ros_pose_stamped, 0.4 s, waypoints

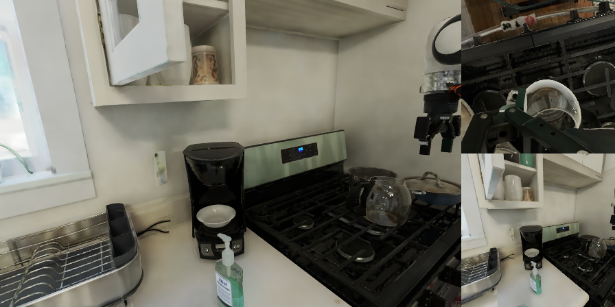R 293 -122 296, -6 5 -100, 21 98 4, 88. Camera 60 682 465, 84 -49 -23, -51 -86 -4
pose: {position: {x: 0.2930, y: -0.1220, z: 0.2964}, orientation: {x: -0.107, y: -0.993, z: -0.021, w: 0.034}}
gripper: {position: 0.0876}

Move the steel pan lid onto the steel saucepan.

pose: {position: {x: 0.3855, y: -0.2716, z: 0.3170}, orientation: {x: -0.094, y: -0.995, z: -0.007, w: 0.017}}
